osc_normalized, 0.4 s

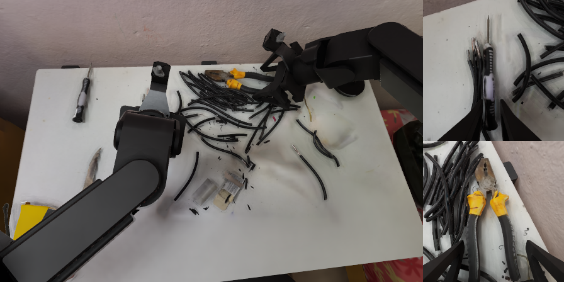R 623 -103 15, 27 56 -79, 92 -38 5, 75. L 528 130 20, 50 5 -87, -16 -97 -15, 21. Camera 329 79 459, 34 -12 -93, -9 -99 10

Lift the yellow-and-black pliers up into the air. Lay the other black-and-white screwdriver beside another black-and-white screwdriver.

[0.009, 0.001, 0.013, 0.007, -0.005, 0.004, -0.51, -0.003, 0.004, -0.004, 0.001, 0.003, 0.000, 0.57]
